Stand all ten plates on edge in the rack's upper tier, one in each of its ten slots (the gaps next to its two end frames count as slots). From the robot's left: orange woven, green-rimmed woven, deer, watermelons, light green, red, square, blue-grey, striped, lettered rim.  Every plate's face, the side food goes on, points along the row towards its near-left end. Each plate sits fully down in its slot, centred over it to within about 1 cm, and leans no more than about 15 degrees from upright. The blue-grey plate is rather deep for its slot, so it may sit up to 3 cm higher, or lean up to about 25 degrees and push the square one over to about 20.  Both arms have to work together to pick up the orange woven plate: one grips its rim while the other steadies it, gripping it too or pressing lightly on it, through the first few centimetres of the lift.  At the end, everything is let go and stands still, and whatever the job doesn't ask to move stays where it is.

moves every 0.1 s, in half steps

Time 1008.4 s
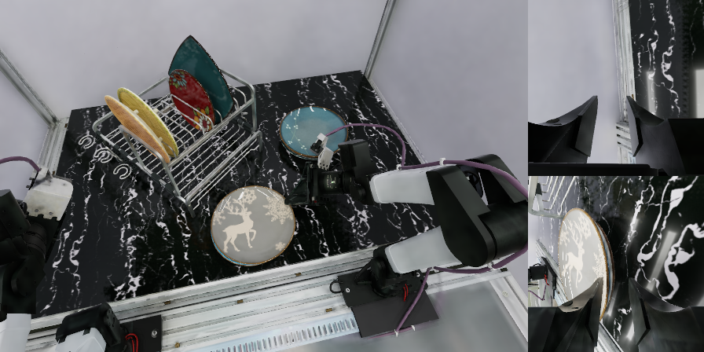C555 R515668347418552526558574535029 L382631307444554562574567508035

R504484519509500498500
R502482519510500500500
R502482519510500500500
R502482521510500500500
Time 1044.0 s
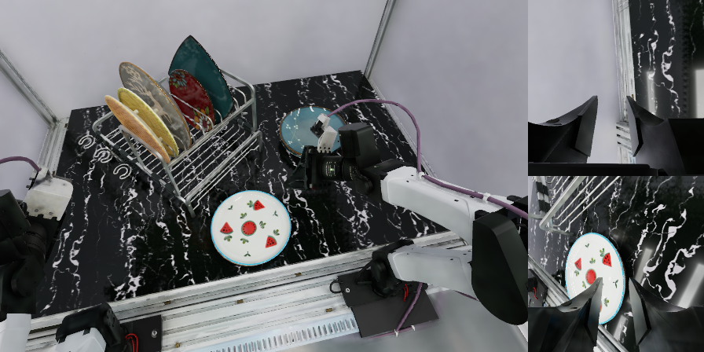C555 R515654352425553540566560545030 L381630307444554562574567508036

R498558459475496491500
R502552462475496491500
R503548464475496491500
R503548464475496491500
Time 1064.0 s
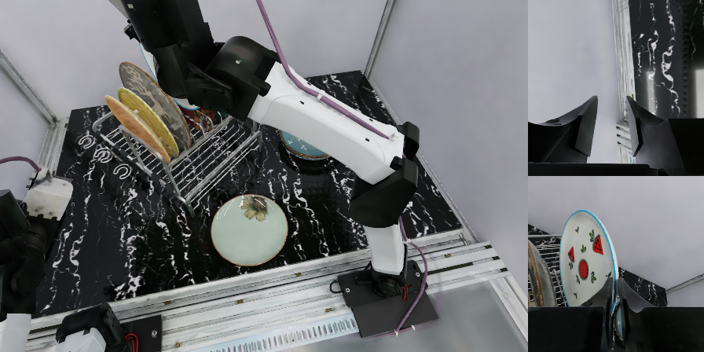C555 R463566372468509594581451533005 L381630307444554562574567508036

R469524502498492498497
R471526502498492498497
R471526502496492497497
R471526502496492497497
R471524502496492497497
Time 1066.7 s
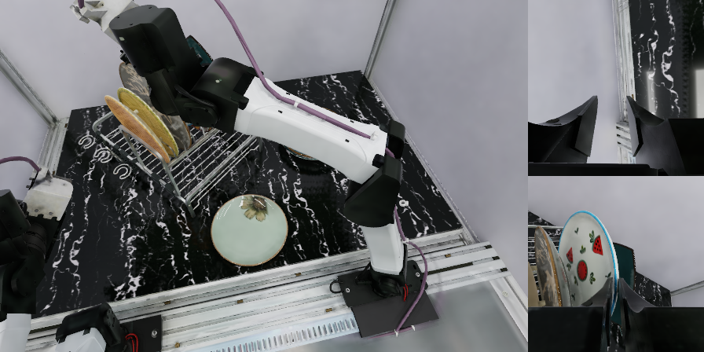C555 R456577374465513593577448536005 L381630307444554562574567508036

R514480482506500509497
R516476481506500509497
R519476477507500507497
R517472475507500506497
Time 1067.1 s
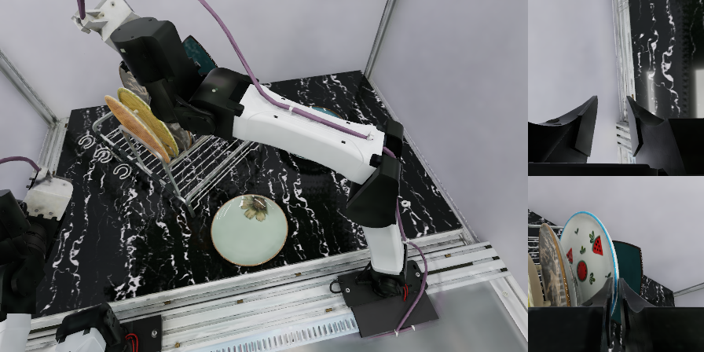C555 R455580373464513593577448537005 L381630307444554562574567508036

R520470473507500506497
R518468473509500504497
R518468471509502504497
R518466471511502506497
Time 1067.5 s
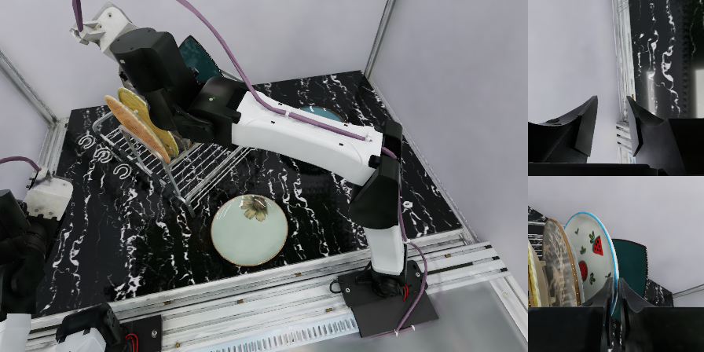C555 R454582372464512592576446537005 L381630307444554562574567508036

R518464471511502506497
R519466469511502506497
R516466471509502506497
R515468468509502506497
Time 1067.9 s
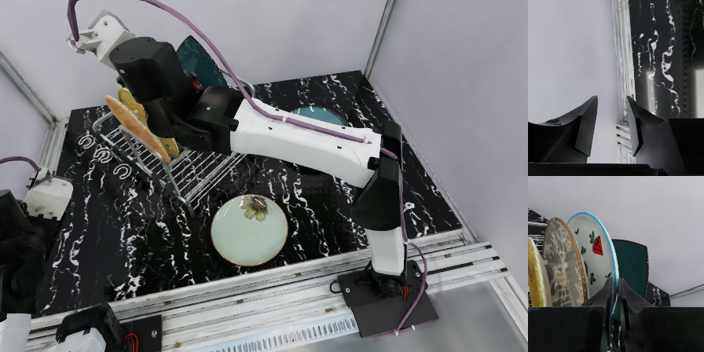C555 R453582370464509593575444535005 L381630307444554562574567508036

R515470468509502506497
R513472468509500506497
R513476466509500506497
R513478466507500506497
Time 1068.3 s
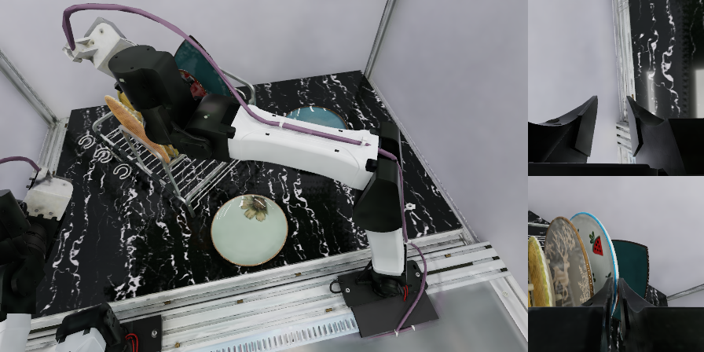C555 R452583369464507593574442533005 L381630307444554562574567508036

R513478468507500506497
R513480468507500506497
R513484468509498506497
R513486468507498507497
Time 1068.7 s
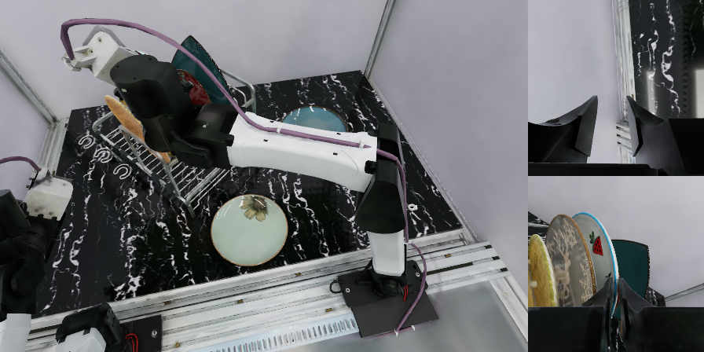C555 R452584368464504593574440531005 L381630307444554562574567508036

R512490470507498507497
R512492472507498507497
R511494474507498507497
R511496474507498507497
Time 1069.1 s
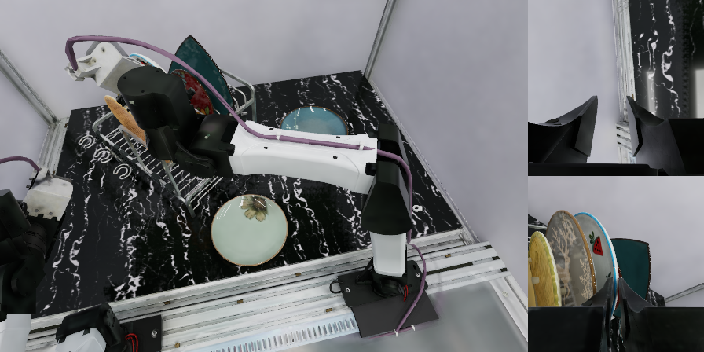C555 R453585366464501593575440529005 L381630307444554562574567508036

R510498473507498507497
R511498476507496507497
R511500476507496506497
R511502476505496505496
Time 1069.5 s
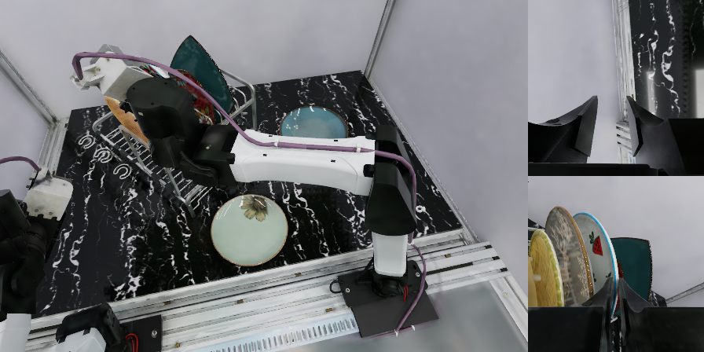C555 R453587366464497593576442527005 L381630307444554562574567508036

R509502475505496503496
R509506477505496503496
R508510479504496501496
R506512481
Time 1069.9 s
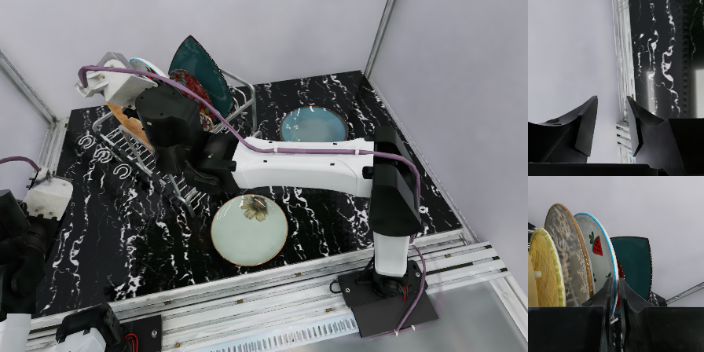C555 R454587365465494593578442526005 L381630307444554562574567508036

R506514483502496500496
R506520483
R507522485
R507526487502496498496
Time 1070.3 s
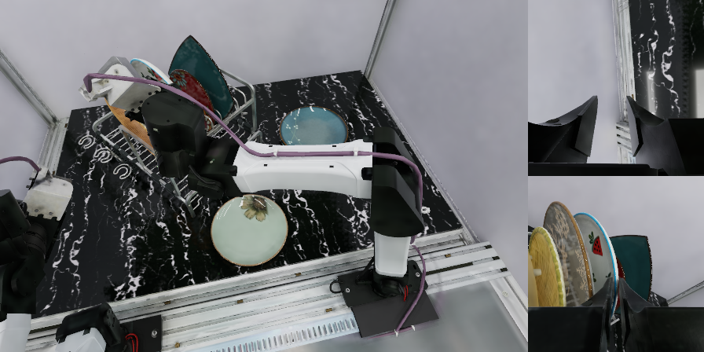C555 R454588364465492593579444524005 L381630307444554562574567508036

R504530489
R504530489
R502534490499496494496
R504538493499496494496
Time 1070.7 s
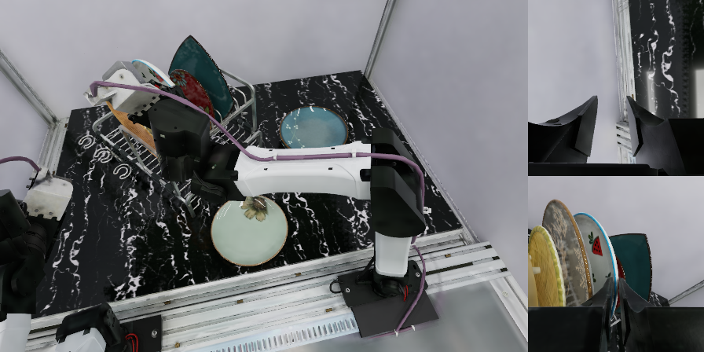C555 R455589364466489593581445523005 L381630307444554562574567508036

R501540494498496491496
R503544496496496491496
R500546498494496491496
R500548498494496491496
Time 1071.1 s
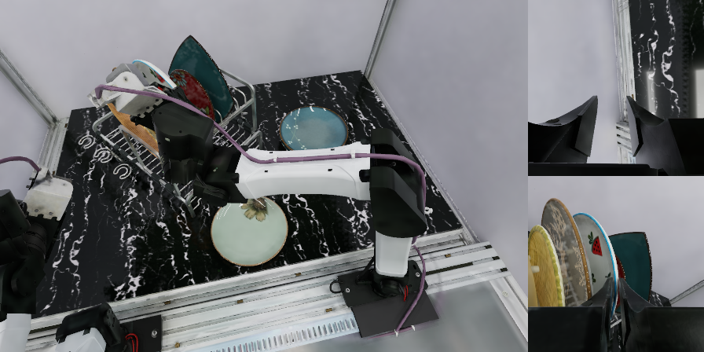C555 R456589363466488593582447523005 L381630307444554562574567508036

R504550503490498490496
R505552507487498491496
R506554509486498491496
R508548510485498493496
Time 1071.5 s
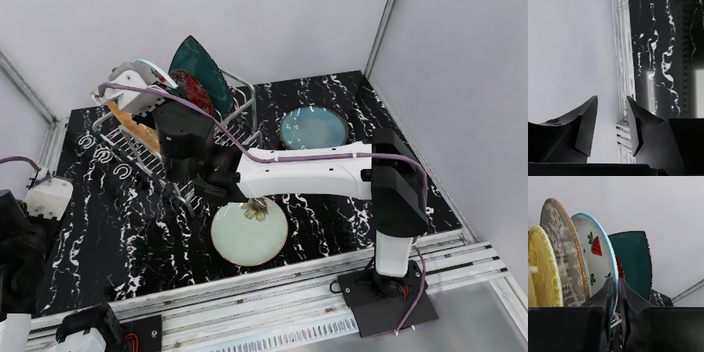C555 R457589364467488594583449523005 L381630307444554562574567508036

R508544510487498495496
R505544507487498491496
R503544505490496490496
R501544504490496490496
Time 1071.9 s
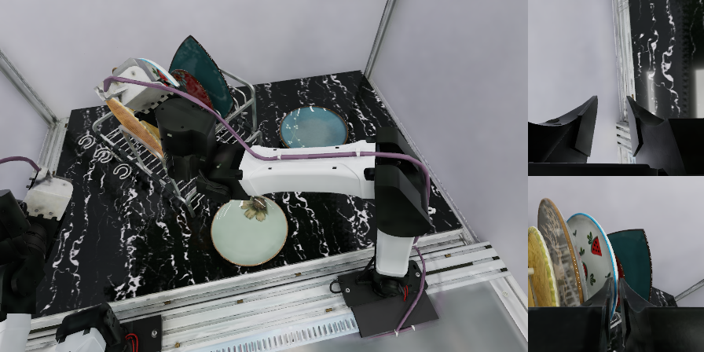C555 R457589365467489594584451524005 L381630307444554562574567508036

R502544502490496488496
R502544502490496488496
R502544502490496488496
R500544502492496488496
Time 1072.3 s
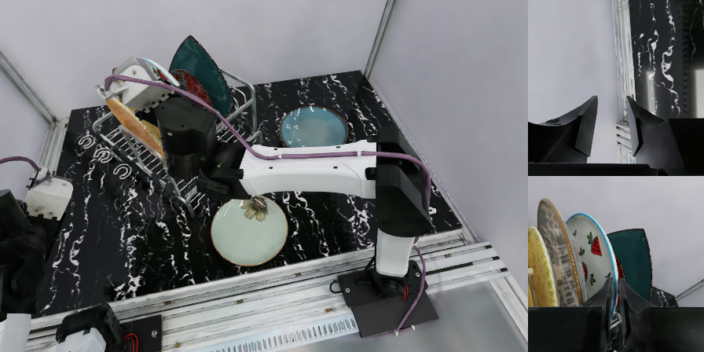C555 R457589365467490594584451524005 L381630307444554562574567508036

R500544502492498488496
R500544502492498488496
R500544502492498488496
R500542502492498488496
R500542502492496488496
R500542502492496488496
R500542502492496488496
R500544502492498488496
R500544502492498488496
R500542502492498488496
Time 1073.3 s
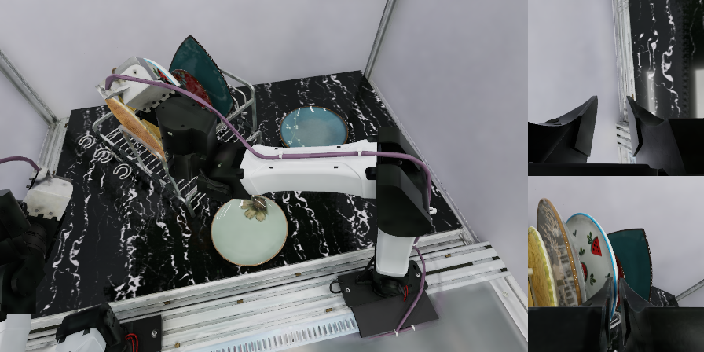C555 R458590365467490594584452524005 L381630307444554562574567508036

R500542502493498486496
R500542502493498486496
R500542502493498486496
R500542500493498486496
R500542500493498486496
R498542500493498486496
R498542500493498486496
R498542500493498486496
R509542504493502482496
R521542506492508480496
R523540507492508480514
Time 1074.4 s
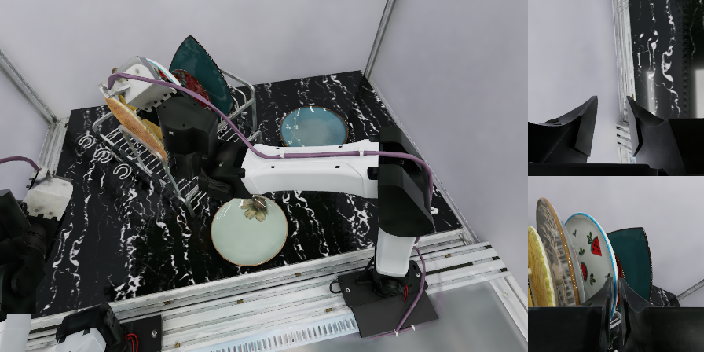C555 R458590365467490594585452524005 L381630307444554562574567508036

R523536507494508478511
R521532498494506478510
R517524485496504479500
R515510458496502481500
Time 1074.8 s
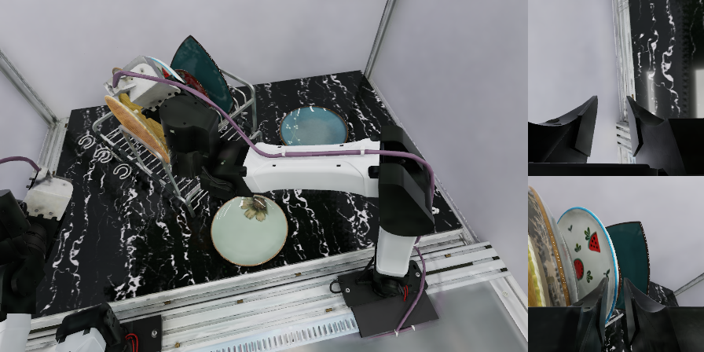C555 R460591366471492595585452522016 L381630307444554562574567508036

R515500436496500481500
R514492413497496483510
R511490398497494485510
R512496413497494483508
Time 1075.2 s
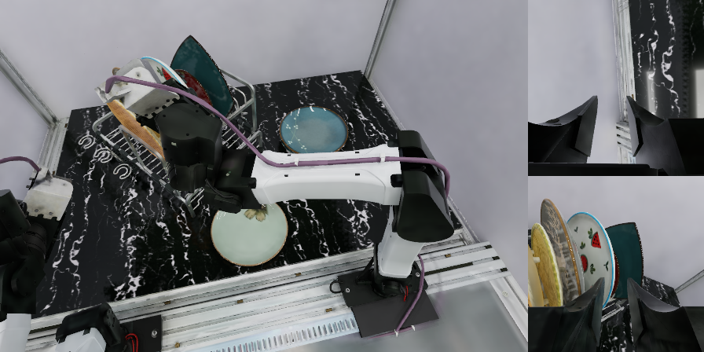C555 R462586355469491595586455524025 L381630307444554562574567508036

R530524431484492487500
R550552445473490492500
R565580462462488496500
R569592471454486503500
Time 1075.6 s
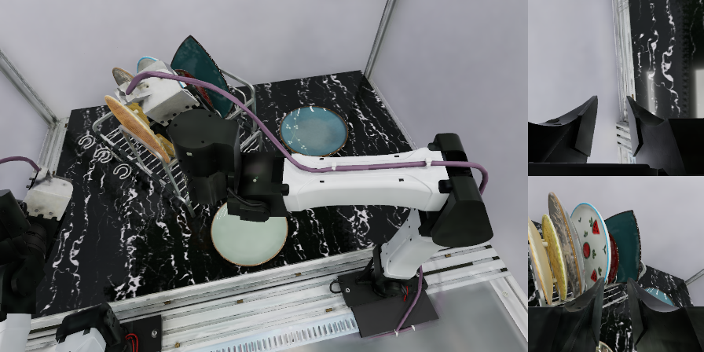C555 R469586348465499594588465532026 L381630307444554562574567508036

R563606480450484504500
R557622489449482502500
R556634495447480499500
R558636497445480499500
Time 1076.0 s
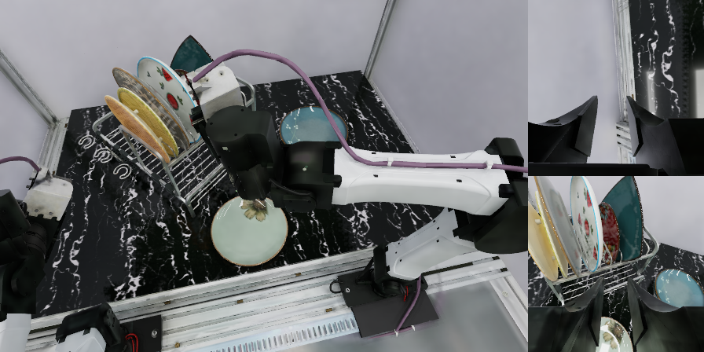C555 R479595348457513590588485544026 L381630307444554562574567508036

R558632494445478501500
R559626490444478505500
R558624487444478505500
R556624485443476507500
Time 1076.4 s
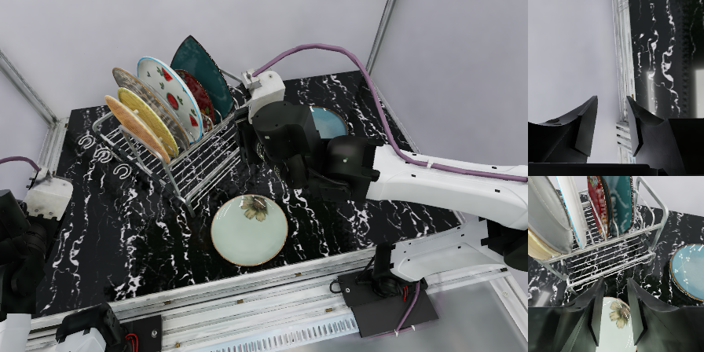C555 R489607351450527582586506551026 L381630307444554562574567508036

R555622483443476507500
R553624480443474509500
R551620478443472509500
R548618475443470511500
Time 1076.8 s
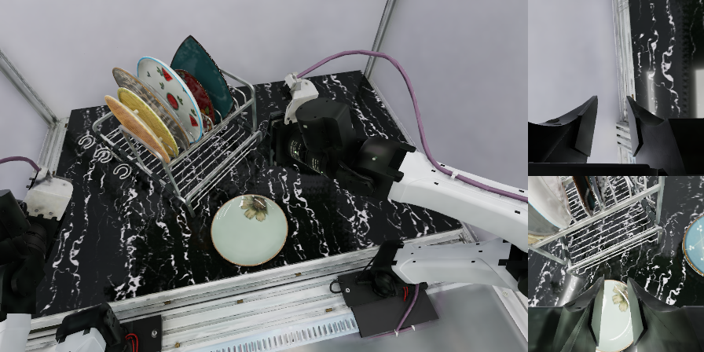C555 R500618353442538572581528551026 L381630307444554562574567508036

R546616473442470513500
R545614468440468514500
R542610464441466517500
R540606463441466519500
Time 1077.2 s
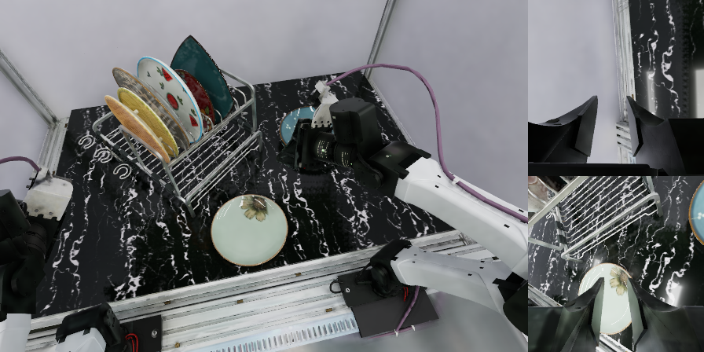C555 R511631355435547559575548545026 L381630307444554562574567508036

R535604458443464521500
R531604459444464523500
R515586458458466518500
R503590454464468517500
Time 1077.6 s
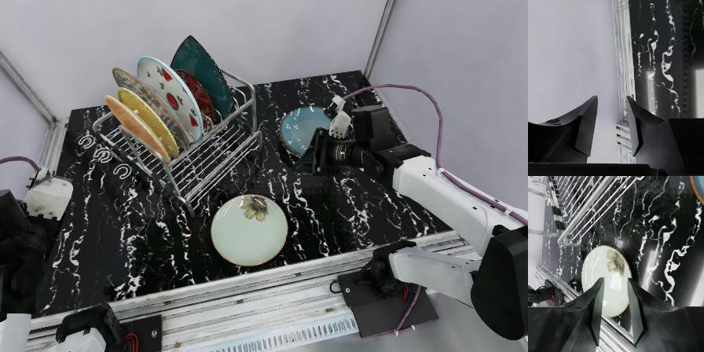C555 R519643355426552544567566535026 L381630307444554562574567508036

R494584452472470515500
R495590456474472515500
R499576465480478510500
R490562467489482506500
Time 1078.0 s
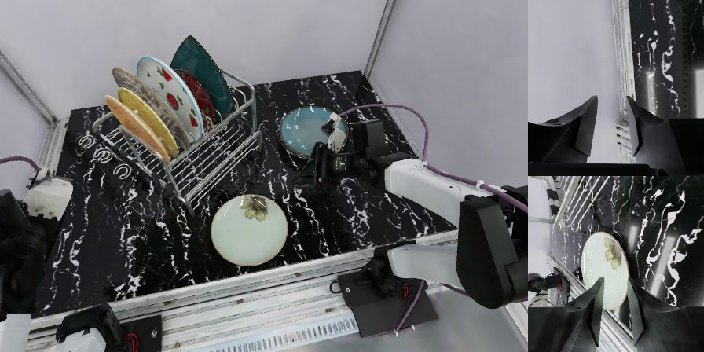C555 R519654352420551533560574530026 L381630307444554562574567508036

R482548468497484504500
R480548467500484502500
R481550465494486501500
R482548466492488500500
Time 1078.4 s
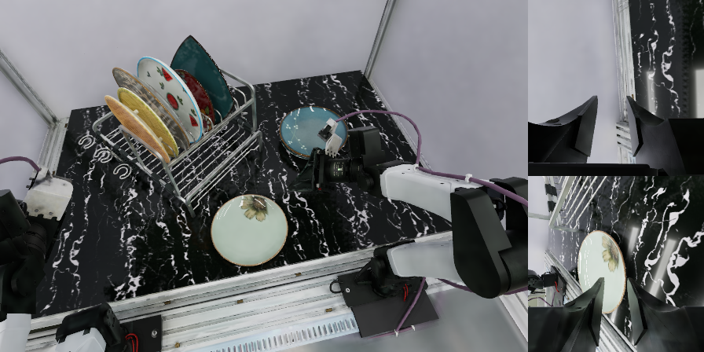C555 R517657351419549532558574534026 L381630307444554562574567508036

R486540469492490498500
R488540469492492498500
R488542469491492496500
R488546467489492496500
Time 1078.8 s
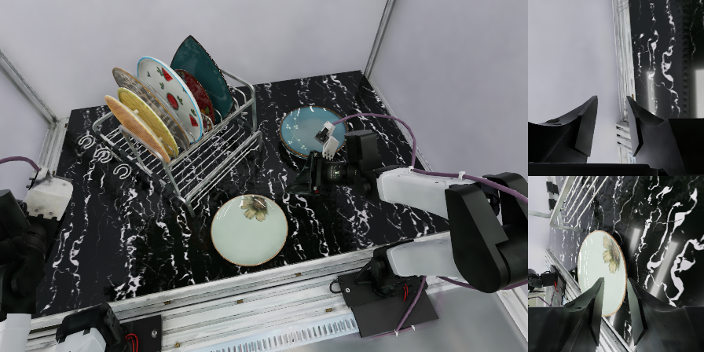C555 R515659351417547532556575536026 L381630307444554562574567508036

R490548467489494496500
R494544470489494494500
R497538473489494494500
R499534475489494494500
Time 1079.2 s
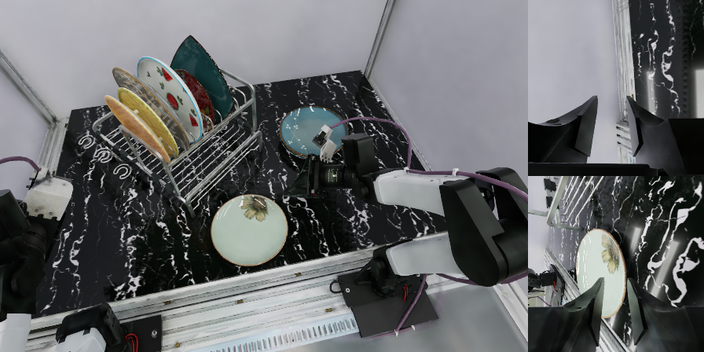C555 R514661350417547531556575535026 L381630307444554562574567508036

R501532476489494494500
R501532474489494494500
R501532474489494494500
R501532474489494494500
R501532474489494494500
R501532474489494494500
R501532474489494494500
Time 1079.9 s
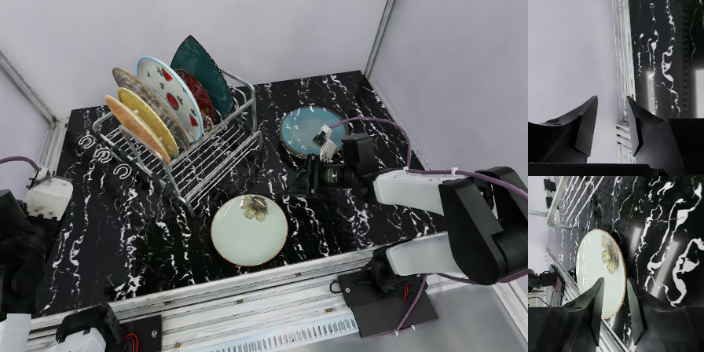C555 R514661350417547531556575535026 L381630307444554562574567508036

R501532474489494494500
R501528476491494494500
R501526476491494494500
R501526476491494494500
R501526476491494494500
R501526476491494494500
R501526476491494494500
R500524478491494494500
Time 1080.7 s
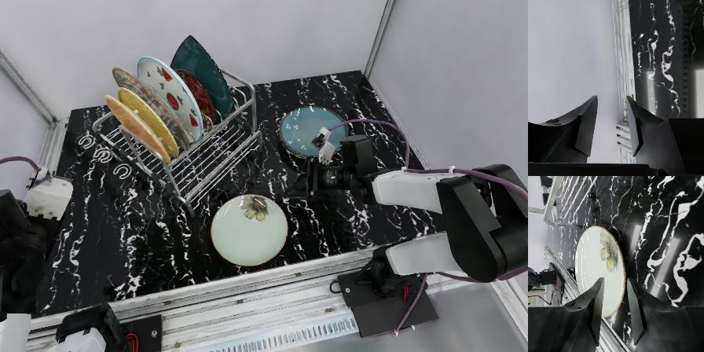C555 R514663349417548529556576534026 L381630307444554562574567508036

R504520482495496495500
R502512490
R503506495
R501502496
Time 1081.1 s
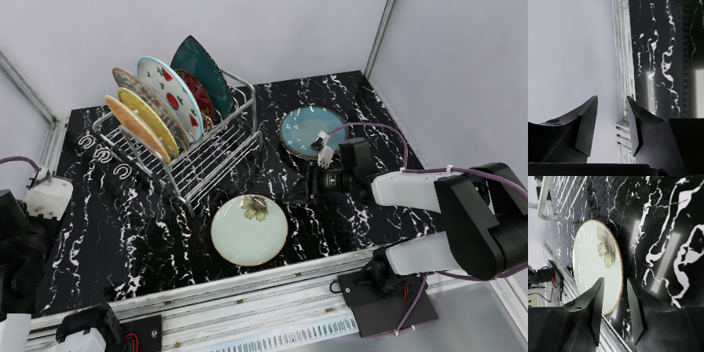C555 R514664347418550527557576533026 L381630307444554562574567508036

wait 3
R499508496
R497512495500498500500
R497512495
R494512501501500504500
R491510502
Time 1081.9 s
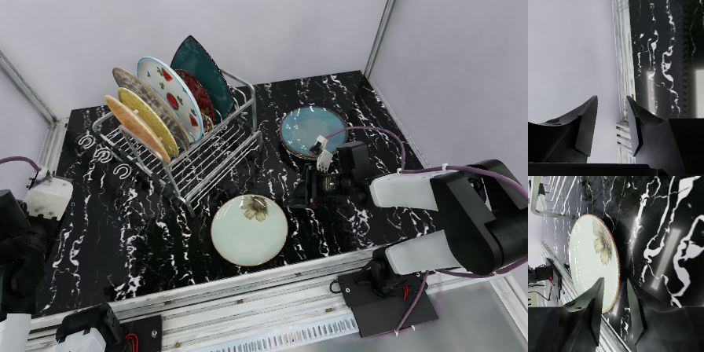C555 R514667345418551525557576532026 L381630307444554562574567508036

R489506504503500505500
R487504503503500505500
R486502507503500507500
R489502506503502507500
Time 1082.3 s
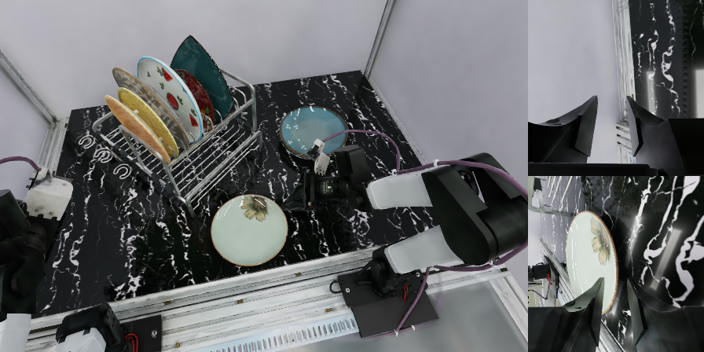C555 R513670344417551524556576533026 L381630307444554562574567508036

R489504504501502504500
R485500503503502505500
R485498505503502505500
R485502503501504504500
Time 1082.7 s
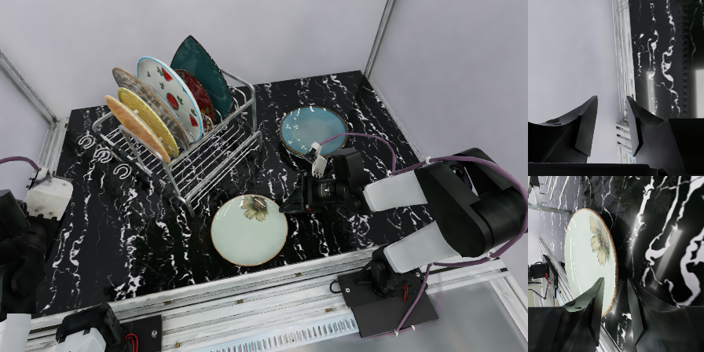C555 R511671343417550524556576534026 L381630307444554562574567508036

R487504503501504506500
R487502505501504506500
R487502505501504506500
R484498507501504506500
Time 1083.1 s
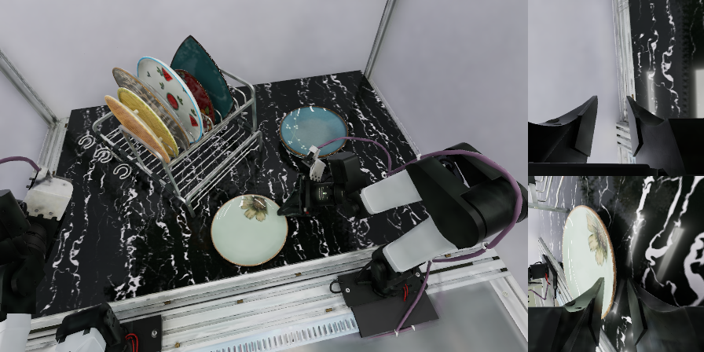C555 R510673342417550523555577533026 L381630307444554562574567508036

R484498507503504507500
R483498505501506506500
R483498505500506508500
R483496505500506508500
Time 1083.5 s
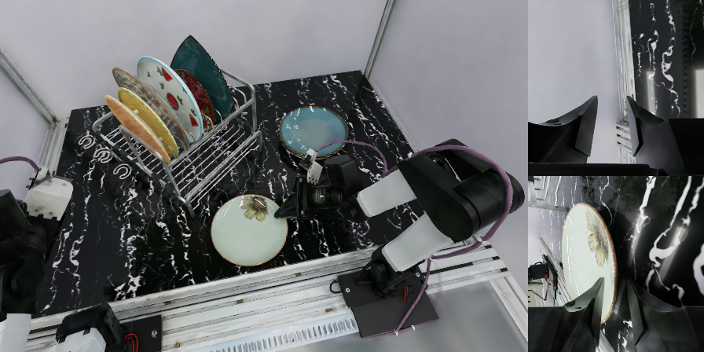C555 R508674341416549523554577532026 L381630307444554562574567508036

R484494509500506508500
R486494507501506506500
R490494508501504506500
R493494507501504504500
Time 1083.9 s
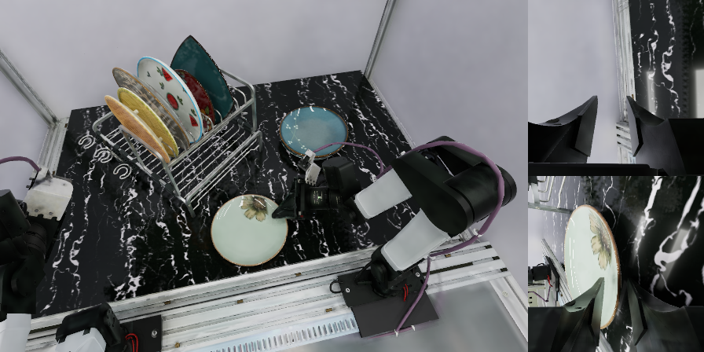C555 R507674341415548524553578532026 L381630307444554562574567508036

R494494507
R496494507
R496494507
R496494507
R496494507
R496494507
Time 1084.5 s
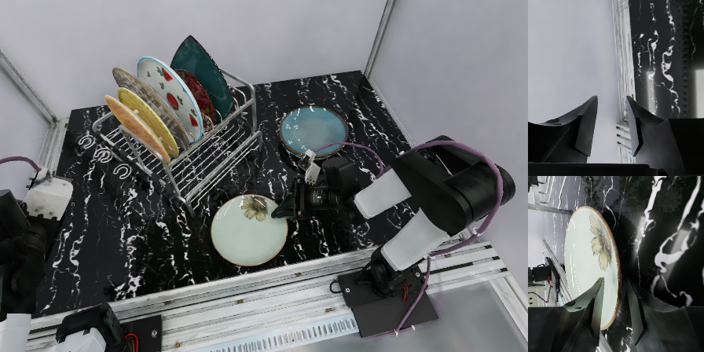C555 R507674341415547524553578532026 L381630307444554562574567508036

R497494505
R497496504
R499498504
R500498502
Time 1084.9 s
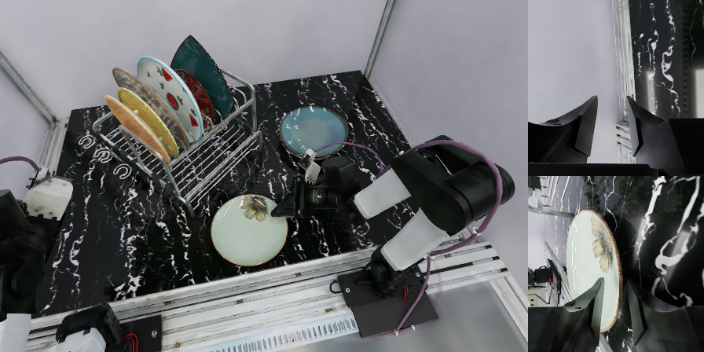C555 R506674342415547525553579532026 L381630307444554562574567508036

hold
hold
hold
R502500502500500500475
R504504503500500500475
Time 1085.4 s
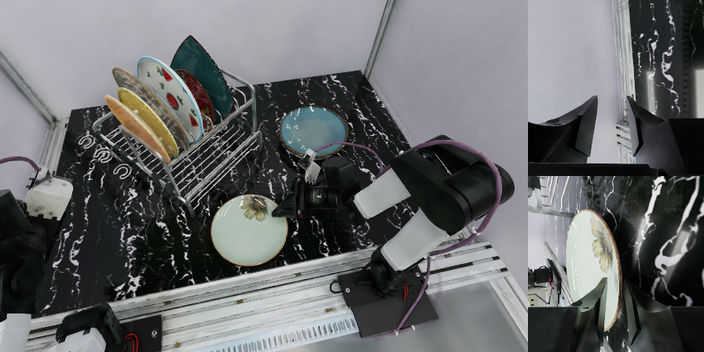C555 R506674342415547525553579531012 L381630307444554562574567508036

R504506503500500500483
R505506503500500502494
R505494503500500500494
R504482501500498500494
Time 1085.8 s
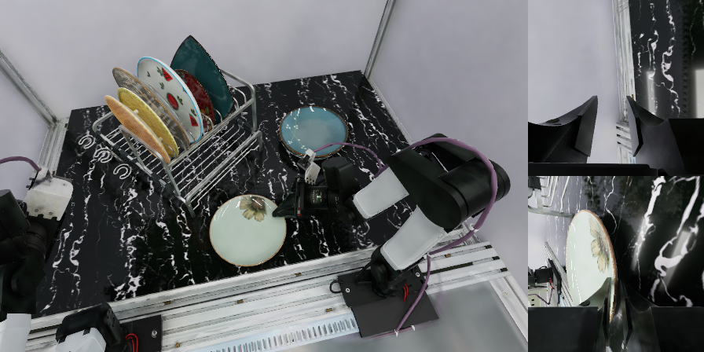C555 R506674342415546525552579531007 L381630307444554562574567508036

R504462499504500493494
R502442500509498487494
R498426502517498477494
R493418507521498469494
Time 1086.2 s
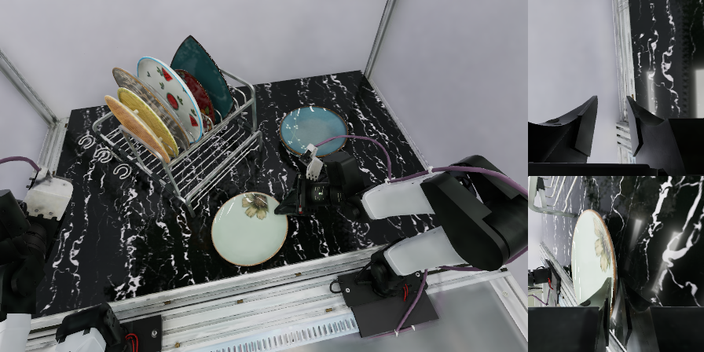C555 R507668341419551528558574534007 L381630307444554562574567508036

R491416502522498464494
R491410502524498460494
R491412502527500457494
R491412502529500457494
